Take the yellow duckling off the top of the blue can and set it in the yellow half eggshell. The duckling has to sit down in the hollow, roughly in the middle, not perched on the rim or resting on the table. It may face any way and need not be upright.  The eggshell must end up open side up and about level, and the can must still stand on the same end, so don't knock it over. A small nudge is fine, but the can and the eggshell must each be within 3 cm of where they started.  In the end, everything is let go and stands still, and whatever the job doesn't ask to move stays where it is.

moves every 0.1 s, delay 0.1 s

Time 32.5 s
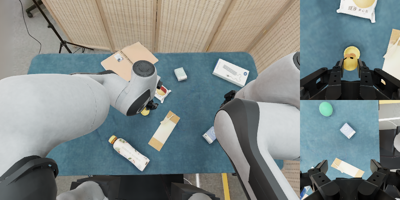C568 R565636286501600501490501400085e555551168 L496688318499600499588501453026e448549245

L502505498
L502505498
L502504498
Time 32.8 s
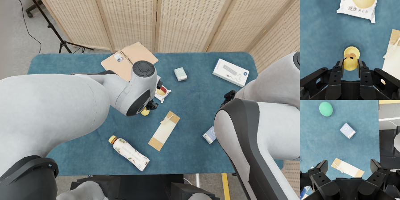C568 R565636286501600501490501400085e555551168 L496688318499600500588501453026e448549245

L501503498
L501501499
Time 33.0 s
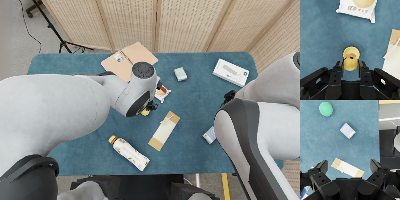C568 R565636286501600501490501400085e555551168 L496689318499600500589501454026e449549246

hold
hold
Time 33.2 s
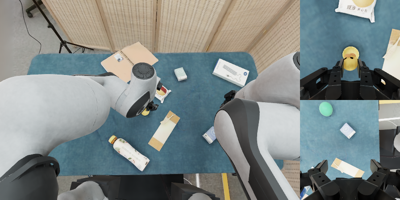C568 R565636286501600501490501400085e555551168 L497690318500600500589500454026e449549246

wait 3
L500508501
L500515502
L500516502
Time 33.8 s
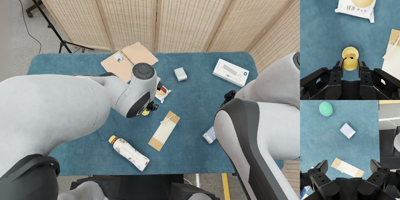C568 R565636286501600501490501400085e555551168 L497690318500600500589500454026e449549246

L499520501
L498519502
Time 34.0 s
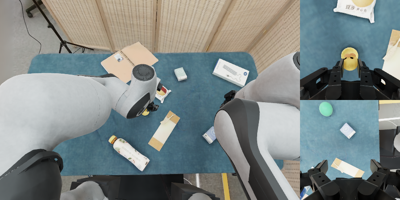C568 R565636286501600501490501400085e555551168 L497692318500600500589500454025e449550248

L497518503
L497514504
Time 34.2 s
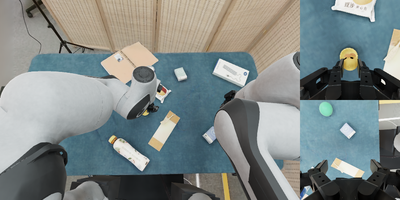C568 R565636286501600501490501400085e555551168 L498695317501600500589499454025e450551250

L496512504
L496510505
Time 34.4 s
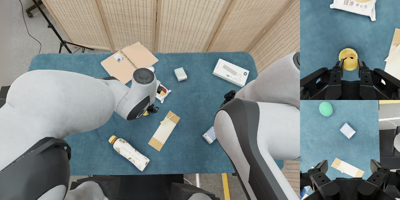C568 R565636286501600501490501400085e555551168 L498697317501600500589499454025e450552251

L497510505
L497508505
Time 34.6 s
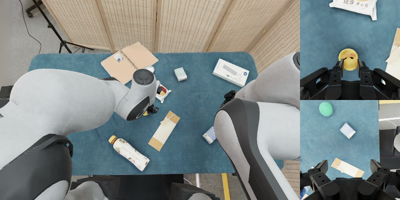C568 R565636286501600501490501400085e555551168 L498698317501600500589499454025e451552252

L497508504
L496507503
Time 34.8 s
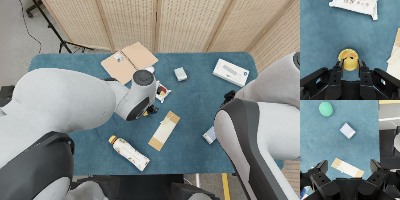C568 R565636286501600501490501400085e555551168 L497699317501600500589499454025e451553253

L496506503
L496504503
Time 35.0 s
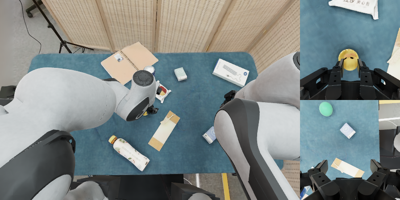C568 R565636286501600501490501400085e555551168 L497700317501600499589499454025e451553253

L497503503
L497502504
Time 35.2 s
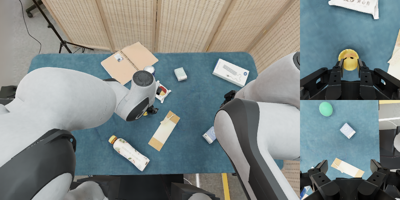C568 R565636286501600501490501400085e555551168 L497700317501600499589499454025e451553254

L497502504
L497502504
L498502503
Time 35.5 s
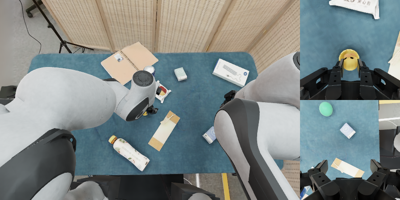C568 R565636286501600501490501400085e555551168 L497700317500600500589499454025e451553254

L500502502
hold
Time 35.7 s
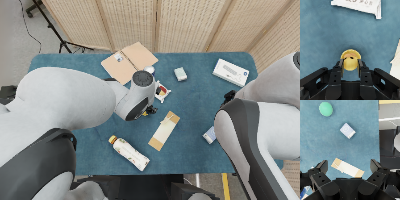C568 R565636286501600501490501400085e555551168 L496700317500600500589500454025e451553254

hold
hold
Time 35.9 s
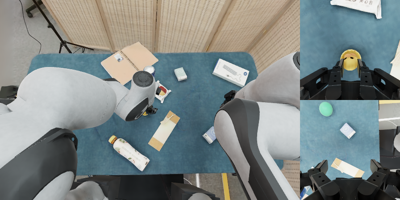C568 R565636286501600501490501400085e555551168 L496701317500600500589500454025e451554254

hold
hold
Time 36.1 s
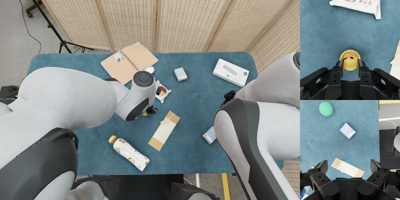C568 R565636286501600501490501400085e555551168 L497701317500600500589500453025e451554254

hold
hold
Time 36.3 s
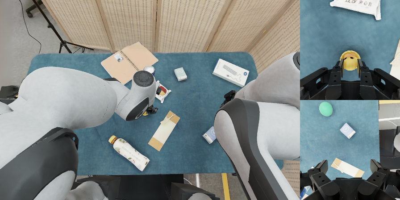C568 R565636286501600501490501400085e555551168 L497701318500600500589500454025e451554254

hold
hold
L499499499500500500534
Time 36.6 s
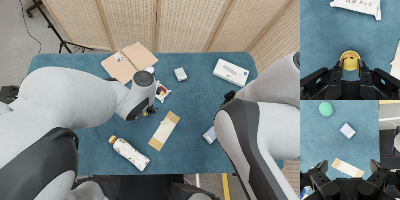C568 R565636286501600501490501400085e555551168 L497701318500600500589500454025e451554254

L499499499500500500534
L499499499500500500534
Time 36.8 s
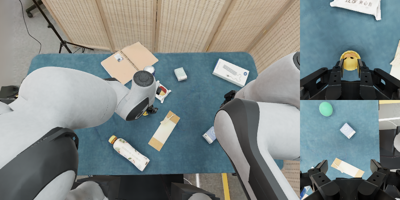C568 R565636286501600501490501400085e555551168 L497701318500600500589500454030e451554254

L499499499500500500525
L499484499500500500513
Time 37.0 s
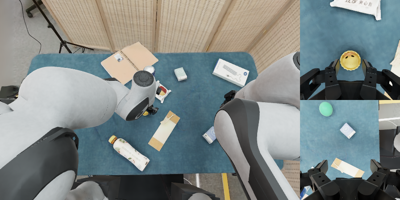C568 R565636286501600501490501400085e555551168 L497701318500600500589500454052e451554254

L499469499
L499449499
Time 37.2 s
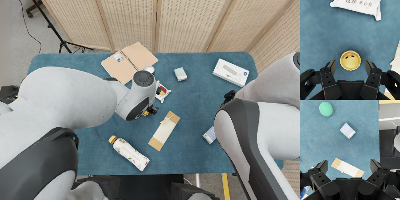C568 R565636286501600501490501400085e555551168 L497700318500600500589501454059e451553254

L499431498
L499440495
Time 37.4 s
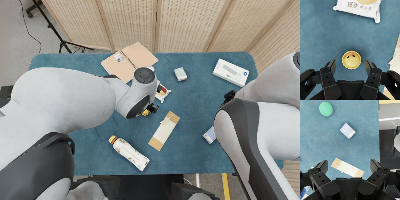C568 R565636286501600501490501400085e555551168 L497695319498600501589502454059e450552251

L498457492
L498478490498501498500
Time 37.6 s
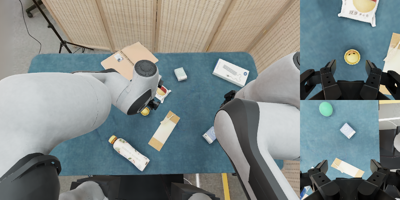C568 R565636286501600501490501400085e555551168 L497686320498600502589503454059e449549245

L498494488497501497500
L498500488497501497500
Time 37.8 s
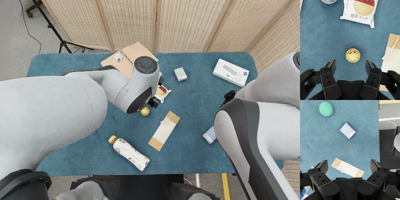C568 R565636286501600501490501400085e555551168 L497683320498600502589503454059e448548242

L498500490498501498500
L499497495
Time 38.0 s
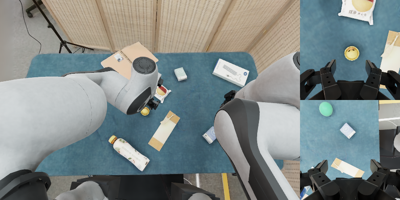C568 R565636286501600501490501400085e555551168 L496684318499600500589501454059e448548242

L501494498
L502494500
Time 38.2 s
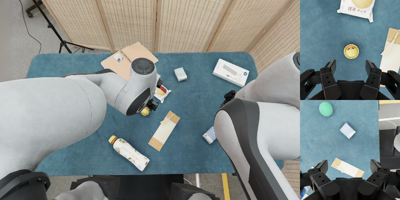C568 R565636286501600501490501400085e555551168 L496684317499600499588500453059e447548242

L501495500
L500497500
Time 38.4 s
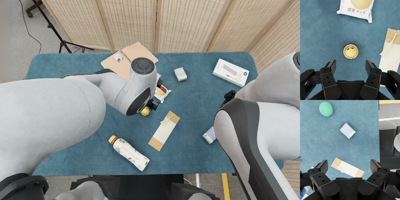C568 R565636286501600501490501400085e555551168 L496683318500600500588500453059e447547241

hold
hold
